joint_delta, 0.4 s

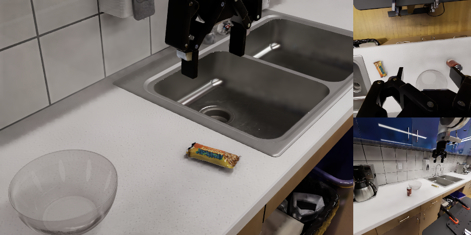R joints 0 -31 -4 -145 -1 114 -1, 380 -29 390, 1 2 -100, 8 100 2, 88. Camera 71 403 659, 54 -63 -55, -76 -65 0

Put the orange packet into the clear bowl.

R477697416542486651351500
